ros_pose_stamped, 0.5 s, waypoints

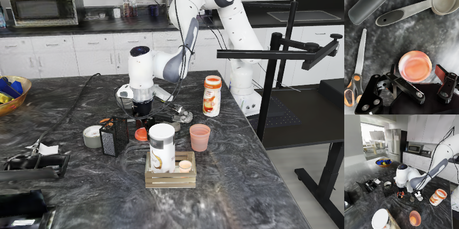R 532 321 8, 1 0 -100, -38 93 0, 90. Camera 606 1318 685, -16 -85 -51, -98 19 -1
pose: {position: {x: 0.5325, y: 0.3208, z: 0.0076}, orientation: {x: -0.191, y: 0.982, z: 0.001, w: 0.004}}
gripper: {position: 0.0900}

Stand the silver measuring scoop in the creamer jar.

pose: {position: {x: 0.5259, y: 0.3155, z: 0.0562}, orientation: {x: -0.147, y: 0.989, z: 0.014, w: -0.005}}
gripper: {position: 0.0899}
